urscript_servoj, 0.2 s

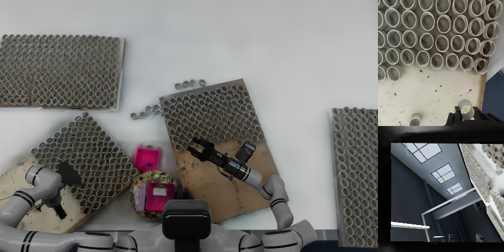R joints 10 111 -109 -56 -28 -68 -197, 364 -19 229, 46 86 22, -32 39 -87, 46. L joints -8 -41 121 104 99 78 -158, 146 482 112, -17 20 -96, -75 -67 0, 26. Camera -16 -12 1341, 38 1 -93, -1 -100 -1
servoj([0.1771, 1.9443, -1.9077, -0.9801, -0.4816, -1.1892, -3.4416]) # right
rq_move(77) # right
servoj([-0.1379, -0.7215, 2.1055, 1.8153, 1.7318, 1.3531, -2.7503]) # left
rq_move(153) # left

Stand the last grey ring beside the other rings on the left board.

rq_move(76) # right
servoj([-0.0535, -0.7404, 2.1060, 1.6043, 1.7095, 1.2691, -2.5597]) # left
rq_move(176) # left
